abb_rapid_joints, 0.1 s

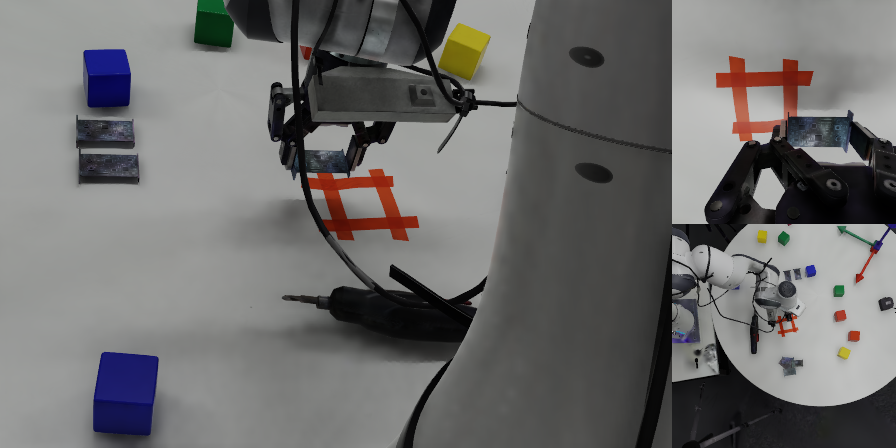R joints 5 26 -9 -123 10 150 -13, 570 -44 55, 2 1 -100, -2 100 1, 64. Camera -121 205 701, 65 -27 -71, -19 -96 20
MoveAbsJ [4.9,26.0,-9.2,-123.2,10.0,150.0,-13.4], vmax, fine, tool0;
g_MoveTo 63.6;

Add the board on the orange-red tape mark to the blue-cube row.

MoveAbsJ [14.1,23.4,-9.4,-126.0,7.3,149.3,-1.0], vmax, fine, tool0;
g_MoveTo 24.0;
